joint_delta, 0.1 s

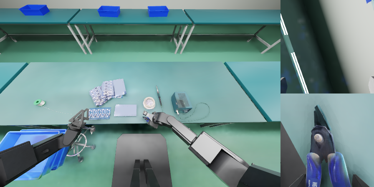R joints -2 18 42 -82 -7 24 52, 364 -65 17, 13 28 -95, 90 -45 0, 50. L joints -2 -51 -54 56 -105 72 -62, 383 369 199, 89 -35 28, 39 31 -87, 89. Torso joints 0. Base. Camera 220 26 702, 50 -1 -87, 0 -100 1

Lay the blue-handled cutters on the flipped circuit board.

R500500497469484506542458 L500500500500500500500501 B500500500
